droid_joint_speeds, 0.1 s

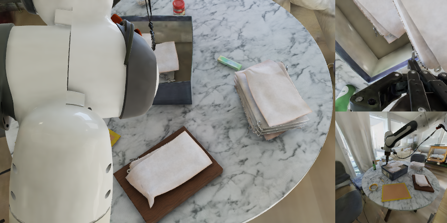R joints -17 37 32 -86 -20 126 -38, 730 113 187, 12 6 -99, -83 55 -7, 1. Camera -10 -192 869, 55 10 -83, 5 -99 -9

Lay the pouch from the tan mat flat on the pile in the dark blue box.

[0.04, 0.43, -0.03, 0.56, -0.06, -0.15, -0.46, 1.00]
